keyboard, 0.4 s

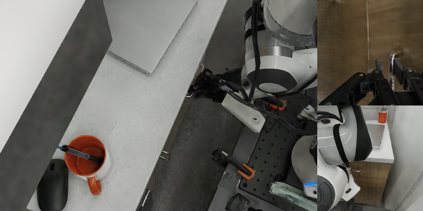R 98 989 346, -70 71 7, -66 -69 29, 21. Camera 1058, 0 95 30, 100 0 0

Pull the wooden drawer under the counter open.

> d31 r1 s16 k6 e2 l3
